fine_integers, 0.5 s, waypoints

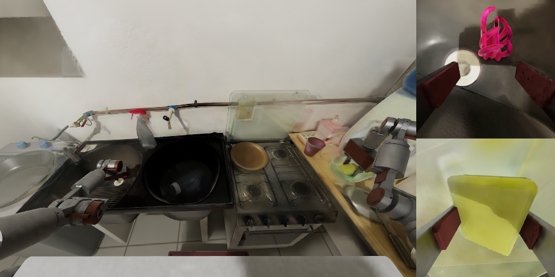R 529 -773 118, 0 -14 -99, -100 0 1, 60. L 656 634 -155, 35 14 -93, 35 -94 -1, 69. Base. Camera 60 -1 753, 75 0 -66, 0 -100 0
52929,-77350,11825,21454,-21425,1499,5975,65649,63369,-15543,-29620,-5305,-5796,6926,0,0,0

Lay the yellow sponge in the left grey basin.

52138,-74860,19463,22367,-22362,2454,5434,63466,61061,-4394,-30019,-4418,-6164,6964,7,-3,21
